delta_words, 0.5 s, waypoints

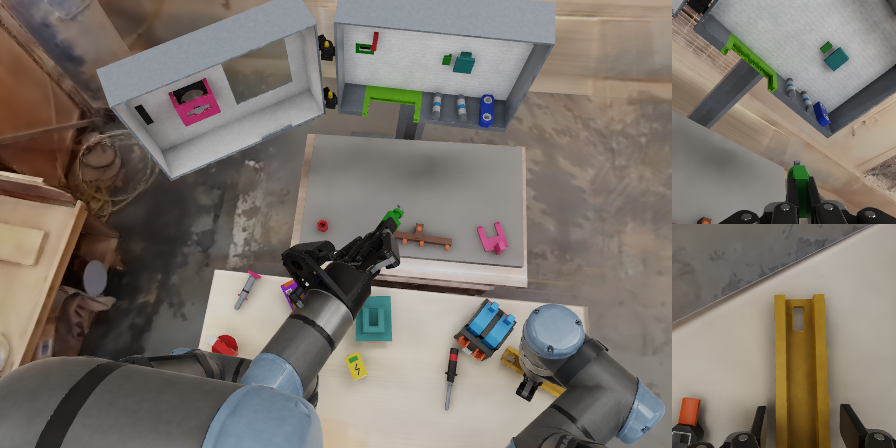R 359 974 51, 25 96 -14, -56 3 -83, 53. L 58 700 256, 52 30 80, 67 -72 -16, 9. Camera 1769, -3 94 35, 100 3 0

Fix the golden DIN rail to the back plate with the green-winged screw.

R right 2 down 4 tipaway 0 close 41 L right 0 close 9
